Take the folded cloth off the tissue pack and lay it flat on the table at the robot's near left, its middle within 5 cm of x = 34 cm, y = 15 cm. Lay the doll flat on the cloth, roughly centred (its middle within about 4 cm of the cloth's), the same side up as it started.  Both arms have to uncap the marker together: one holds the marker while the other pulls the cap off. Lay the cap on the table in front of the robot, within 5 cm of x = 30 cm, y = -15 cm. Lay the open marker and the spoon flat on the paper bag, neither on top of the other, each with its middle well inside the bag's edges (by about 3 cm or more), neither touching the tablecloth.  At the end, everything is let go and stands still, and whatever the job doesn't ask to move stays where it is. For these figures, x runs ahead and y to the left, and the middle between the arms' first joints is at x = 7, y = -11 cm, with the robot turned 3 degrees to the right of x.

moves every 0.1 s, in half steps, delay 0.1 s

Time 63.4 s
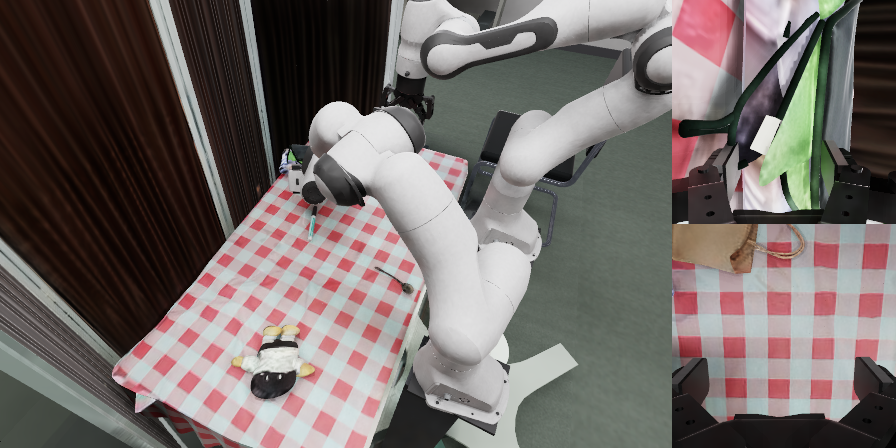C549 R550662483499600501588502453085e656579426 L487724507501550587500413550047e515613386

L504498494500502500460
L504498494500500500469
L502502495500500500478
L501502497500500500478
L499502498500500500478
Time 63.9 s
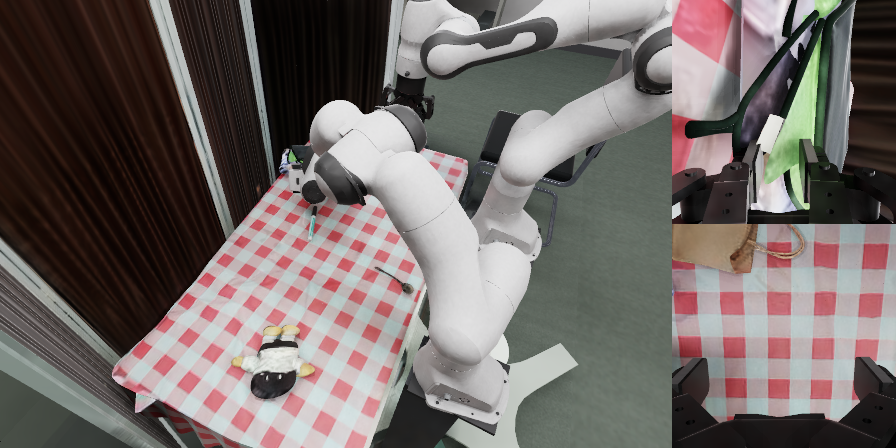C549 R550662483499600501588502453085e656579426 L487724507501550587501413550022e516612385

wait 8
L499470498
L500440496
L503410479
L507390459
L515402433498502501490
L520424411496504500490
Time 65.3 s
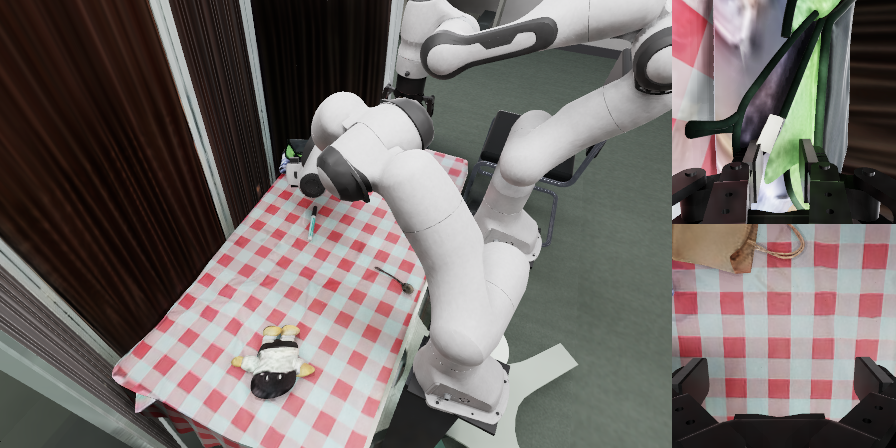C549 R550662483499600501588502453085e656579426 L486713504501550587500413550022e518605381

L523448408496506500490
L526470404497506499490
L526480404499508498490
L526486404499508498490
L522486430501506497490
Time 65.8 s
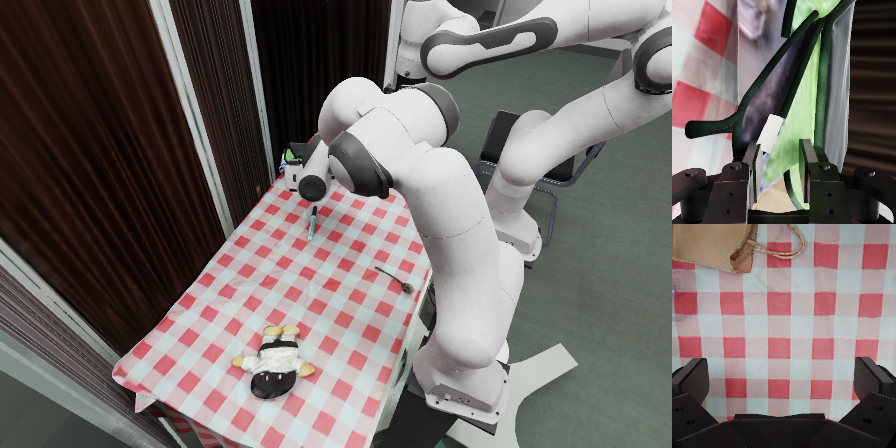C549 R550662483499600501588502453085e656579426 L488707487502553585502415553022e523592370

L522484430502506499490
L523482427502506499490
L523482418500506500490
L520480435
L519478432
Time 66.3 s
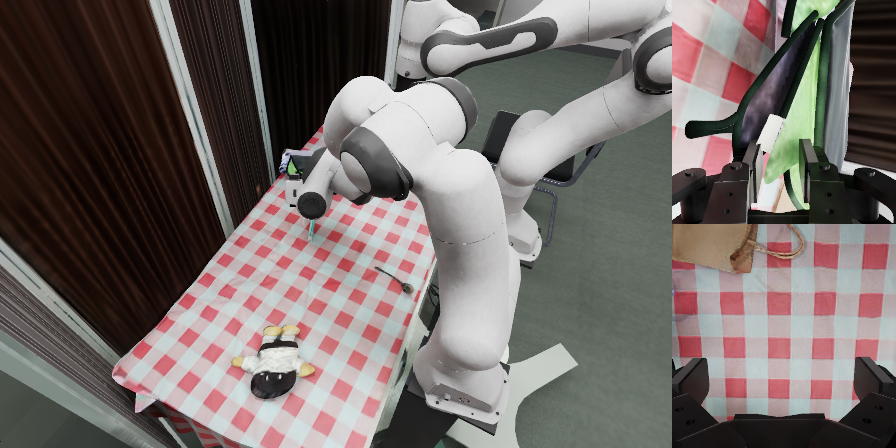C549 R550662483499600501588502453085e656579426 L490708470504555584503416554022e528585363

L519478427503506501490
L519480418502506499490
L515480433
L513480430502504499490
L514478427501506502490
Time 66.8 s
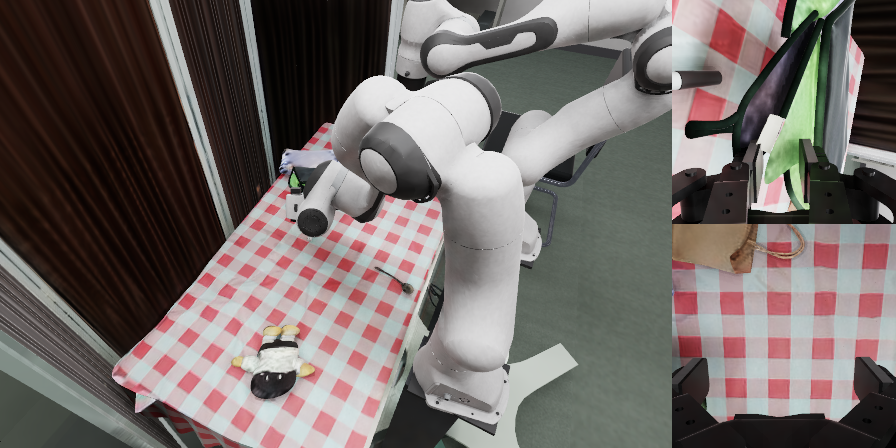C549 R550662483499600501588502453085e656579426 L493707456506555583504417555022e534580356

L515478418501506502490
L510478436
L511478433
L512478430503504501490
L514480421503506501490
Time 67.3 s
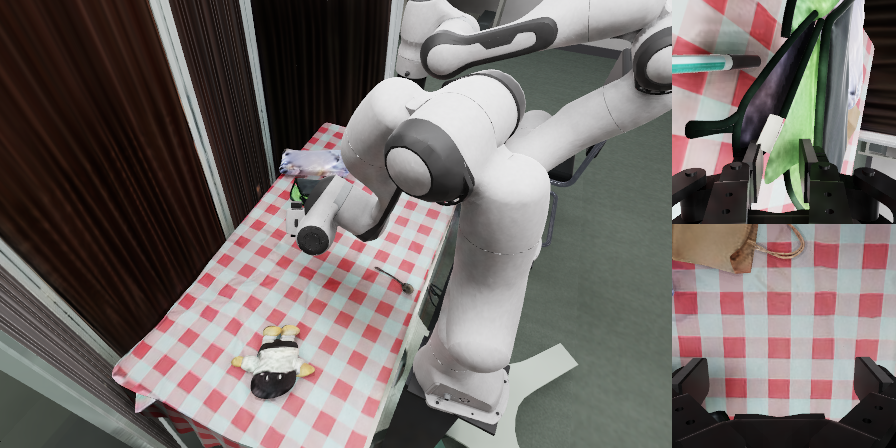C549 R550662483499600501588502453085e656579426 L495707441508557582505418556022e540576351

L510478436
L509478434503504501490
L509478430
L510478422501504502490
L506478438
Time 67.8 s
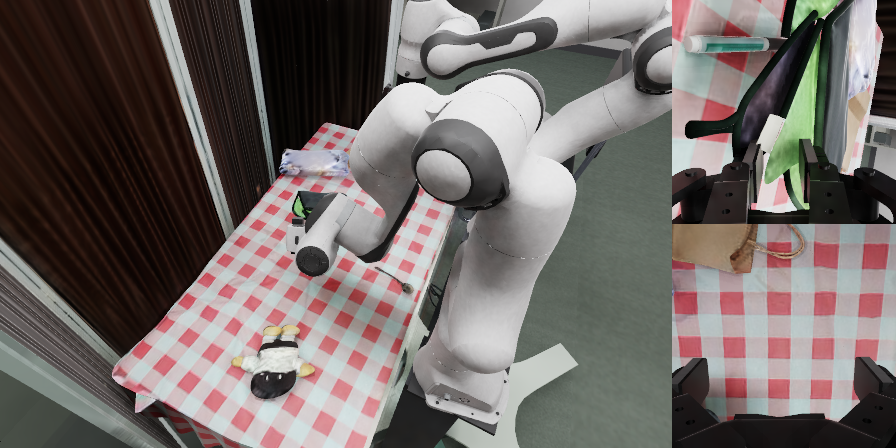C549 R550662483499600501588502453085e656579426 L497708427510557581506418557022e546574347

L507478435501504502490
L508476432
L507478421501504502490
L504478438
L505478436504504503490
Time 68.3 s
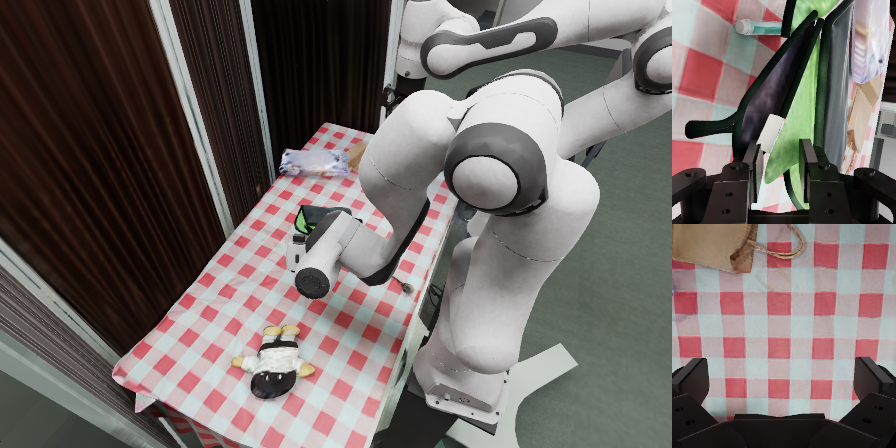C549 R550662483499600501588502453085e656579426 L499708411512559580507419559022e552572343

L506478433504504503490
L505478422502504504490
L502480437
L501478436503504505490
L503478432503506505490
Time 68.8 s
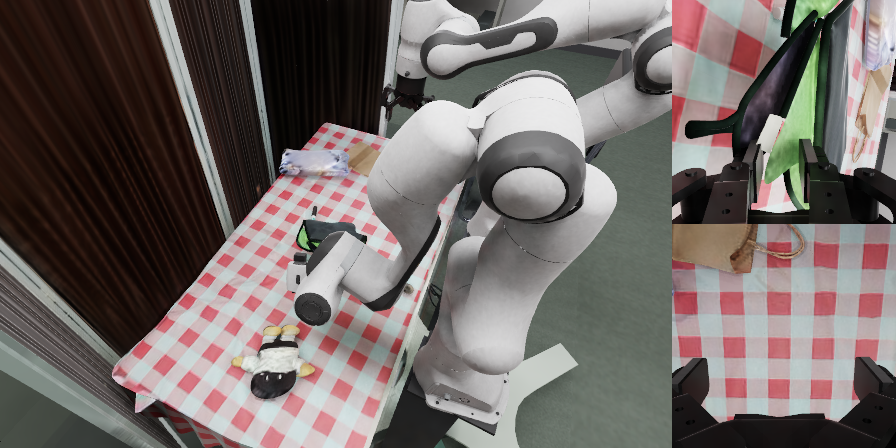C549 R550662483499600501588502453085e656579426 L501707397514560579508420560022e557571339

L503480421503506505490
L499480436503502505490
L498482435503502505490
L501482431503504507490
L502482420503506507490
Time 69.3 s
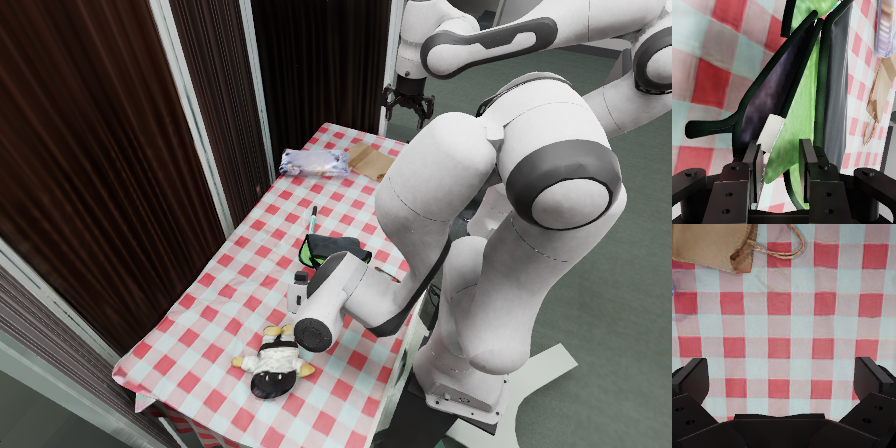C549 R550662483499600501588502453085e656579426 L503707384515561578508421560022e561571337

L498482435503504507490
L497482433504504509490
L499484428502506510490
L501484418502508510490
L496484435502506510490
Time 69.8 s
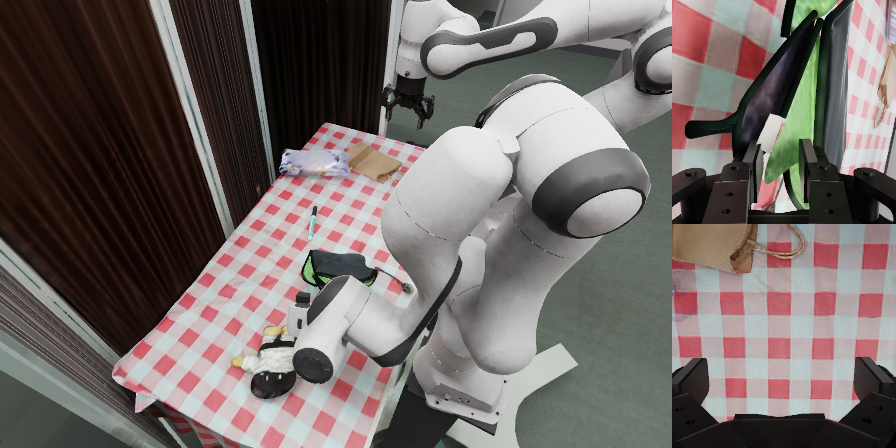C549 R550662483499600501588502453085e656579426 L505707369518562577509421561022e562571334

L493484433504504509490
L492486426502506508490
L492486413502506508490
L487486429502506510490
L484498428504506509490
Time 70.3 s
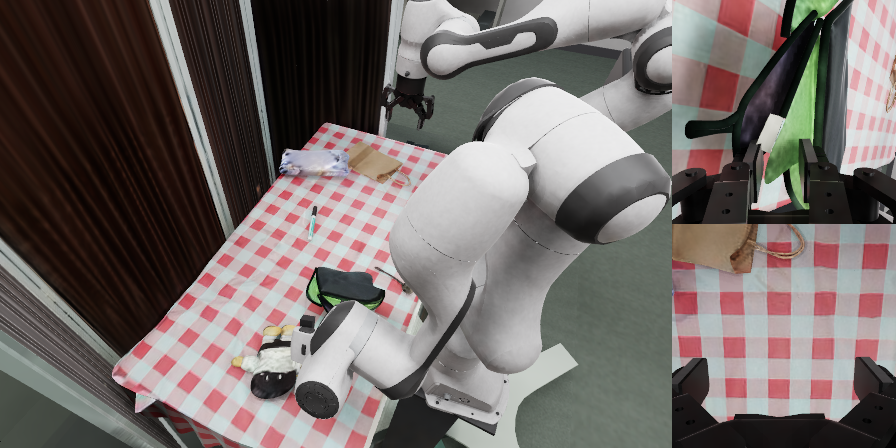C549 R550662483499600501588502453085e656579426 L508707353518563575511422562021e563571331

L487510425503508507490
L489520419503508505490
L487540425503510505490
L485556434502510504490
L482574453502510504490
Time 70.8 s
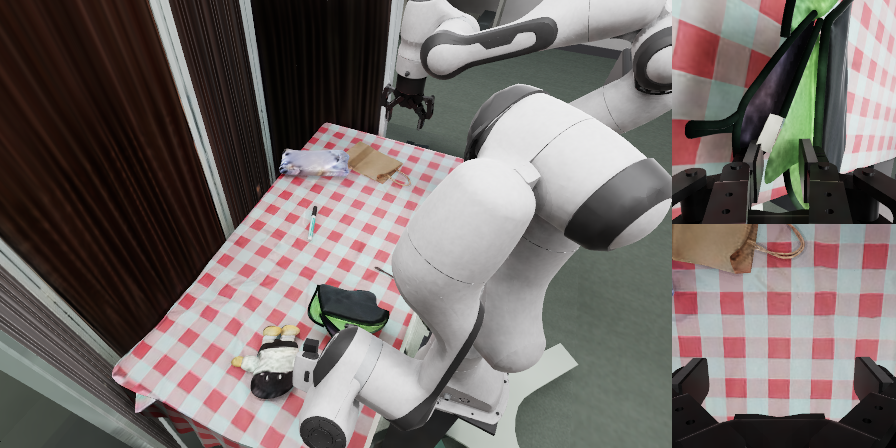C549 R550662483499600501588502453085e656579426 L509710342518564575513423563021e558571328

L481580465501510502490
L480570476501508502490
L474562483502506504490
L471554489503504505490
L466546494503502507490
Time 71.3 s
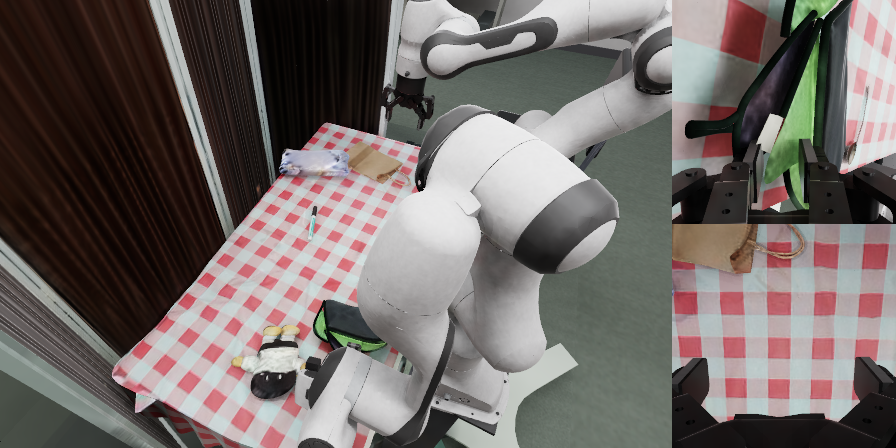C549 R550662483499600501588502453085e656579426 L511721338522564573514423563021e544574323

L465538496503502507490
L466534498502502508490
L466532498501502506490
L466530498501502506490
L467532500502502508490
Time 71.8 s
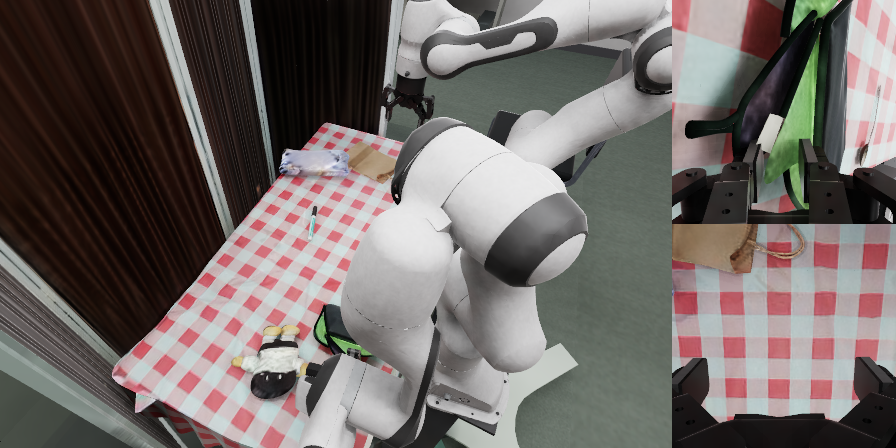C549 R550662483499600501588502453085e656579426 L511725337522564574514423562021e538576321

L467534500502502508490
L467534500502502508490
L467530500501502506490
L466524498501502506490
L466520498502500508490
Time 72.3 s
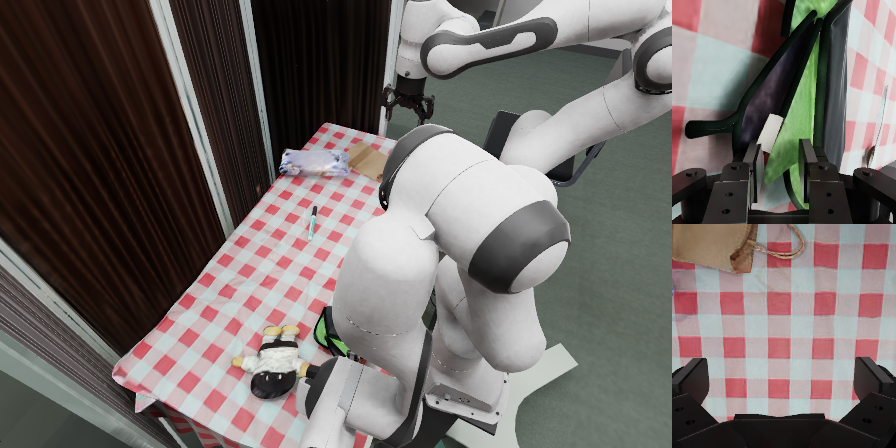C549 R550662483499600501588502453085e656579426 L511728337522564574514423562021e535577320

L466516498500500509490
L469516499500500509490
L469514499500502509490
L476514500
L482510500
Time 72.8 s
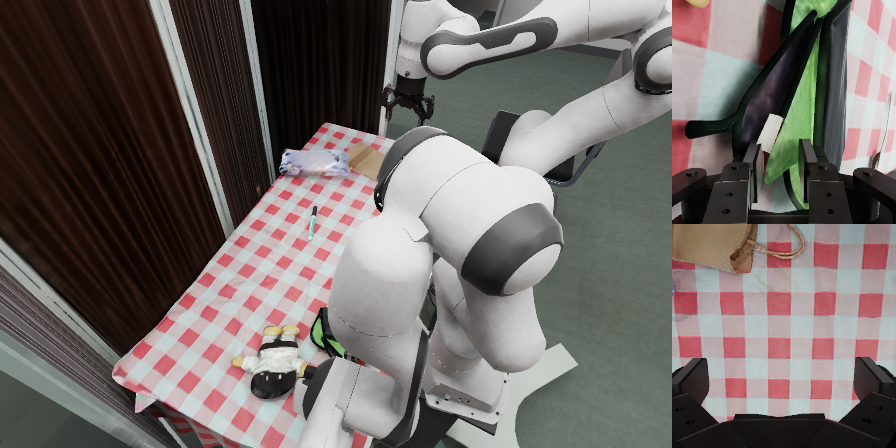C549 R550662483499600501588502453085e656579426 L508729337520564574517424562021e533578320

L491508500
L497504499
hold
hold
hold
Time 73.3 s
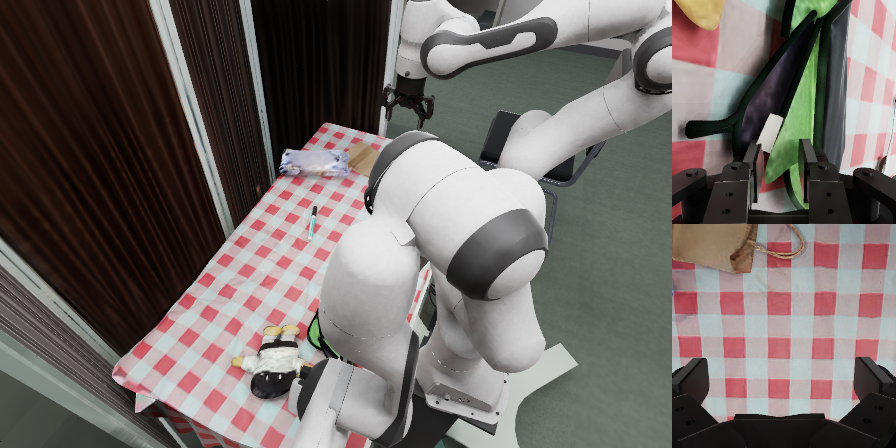C549 R550662483499600501588502453085e656579426 L507730337521564574518423562021e531579320

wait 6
L502498499499498498514
L502498499499498498511
L502498499499498498511
hold
hold
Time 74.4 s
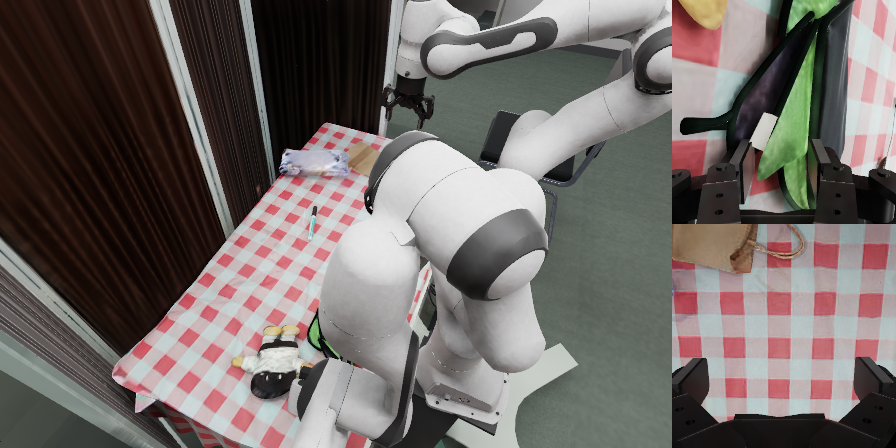C549 R550662483499600501588502453085e656579426 L507730337521564574517424562032e531579320

L503496501
L503496501
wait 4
L496496482
L489494463
L489490457
L487484458498502501500
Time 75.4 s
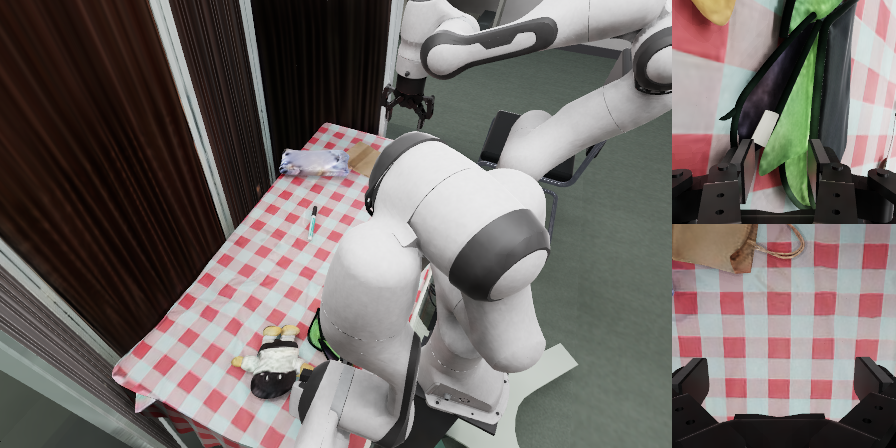C549 R550662483499600501588502453085e656579426 L507730334519565573516424563032e532579320

L487466464491504500500
L489448472486504498500
L477420475472502498500
L469400481462500498500
L454398495453500498500
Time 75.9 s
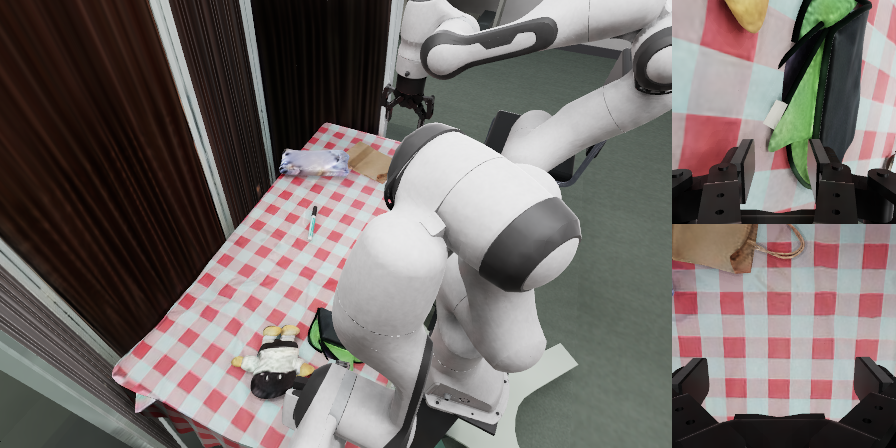C549 R550662483499600501588502453085e656579426 L504724328520571568514430570032e539576321

L441404506447500501500
L429432518448500502500
L422456523452502501500
L432480521460502499500
L430496520464504495500
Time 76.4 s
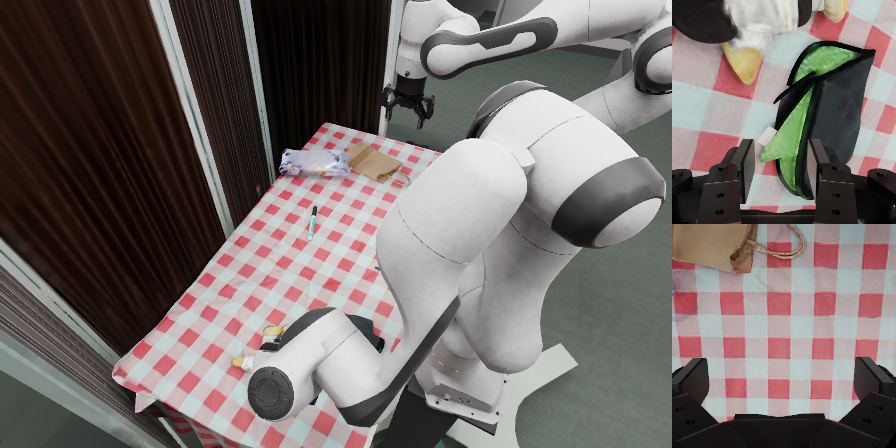C549 R550662483499600501588502453085e656579426 L490708330517589542511456589032e560571331

L418502519464504495500
L406504520464502495500
L397508524464502495500
L391514527465502492500
L396518527468502493500
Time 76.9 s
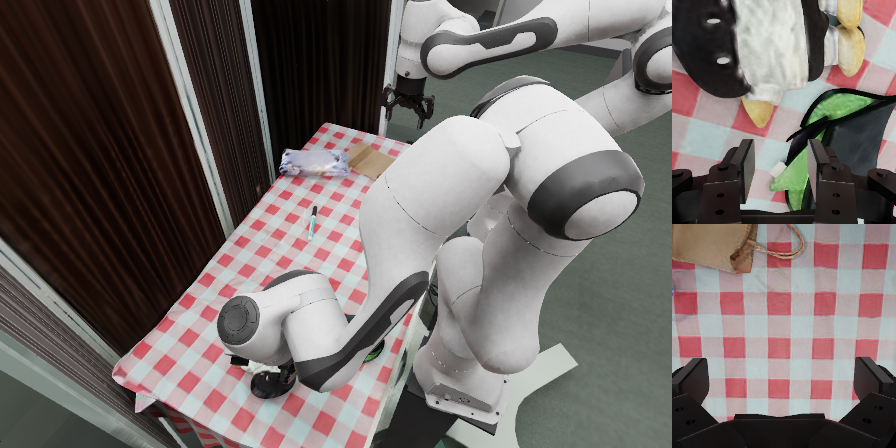C549 R550662483499600501588502453085e656579426 L476706334517596522509477597032e557571334

L415520520477504493500
L424522518480504494500
L435520513481504493500
L440518513482502495500
L445514515484504494500
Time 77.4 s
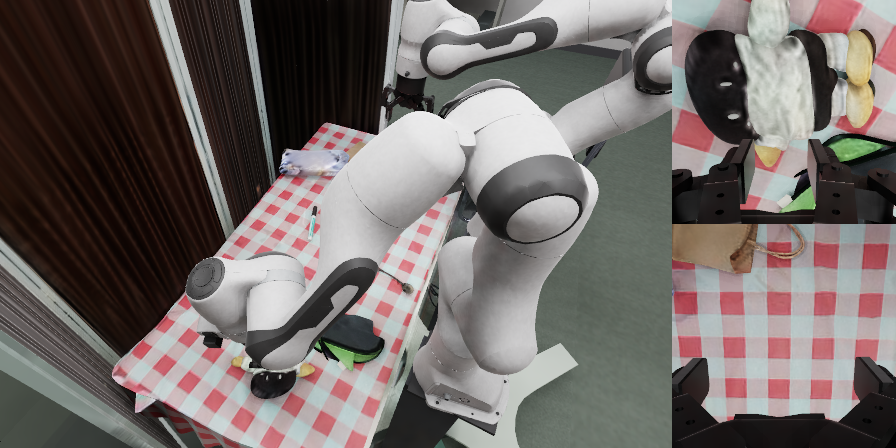C549 R550662483499600501588502453085e656579426 L464706336519598509508490599032e548572334

L452514516487504495500
L459514512489504494500
L466514512489504494500
L468514511489504494500
L468512511490504494500
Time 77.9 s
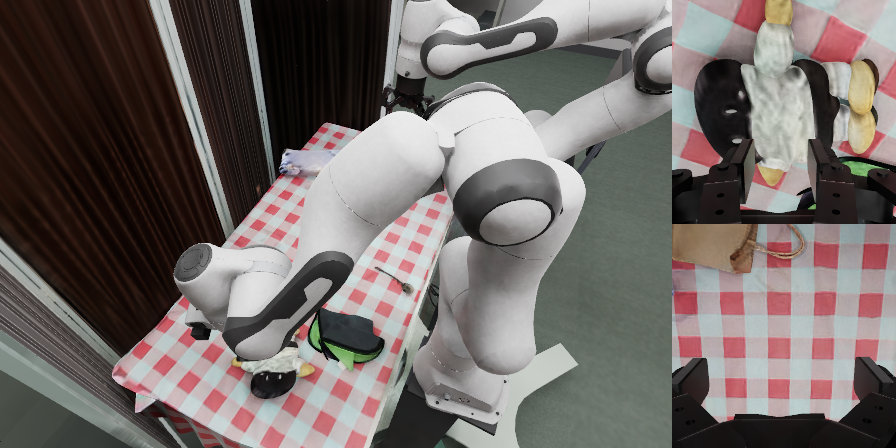C549 R550662483499600501588502453085e656579426 L459706338518598503507495600032e543573334

L468512513490504494500
L476512509492504493500
L481514507494504492500
L486514507495504494500
L487512506495504494500
